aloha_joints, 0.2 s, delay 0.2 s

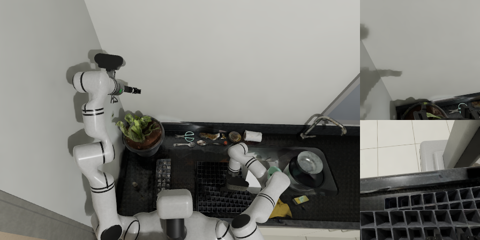R joints 44 79 -124 -74 -95 -99 39, 230 -257 88, -36 4 -93, 8 100 1, 31. L joints -126 -57 86 0 143 99 -171, 520 220 592, 61 -9 -79, -15 -99 0, 62. Camera -91 -10 1283, 56 2 -83, 3 -100 0
[-2.201, -0.992, 1.504, -0.006, 2.495, 1.733, -2.979, 1.00, 0.772, 1.380, -2.167, -1.288, -1.658, -1.729, 0.680, 0.50]

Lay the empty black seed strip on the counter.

[-2.201, -0.992, 1.504, -0.006, 2.495, 1.733, -2.979, 1.00, 0.796, 1.328, -2.128, -1.346, -1.605, -1.789, 0.728, 0.20]
